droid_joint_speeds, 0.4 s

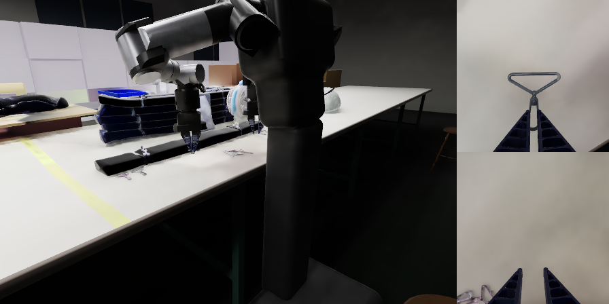R joints -38 -60 48 -125 -61 88 22, 247 -197 68, 0 0 -100, -74 -68 0, 22. L joints -46 66 -60 -125 64 81 62, 246 200 71, -2 -5 -100, -68 -73 5, 9. Camera -503 790 372, 65 -69 -31, -73 -69 -1

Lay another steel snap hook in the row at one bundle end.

[-0.45, 0.43, 0.53, -0.07, 0.09, 0.21, -1.09, 0.78, 0.10, 0.16, 0.21, 0.40, 0.18, -0.14, -0.36, 1.00]
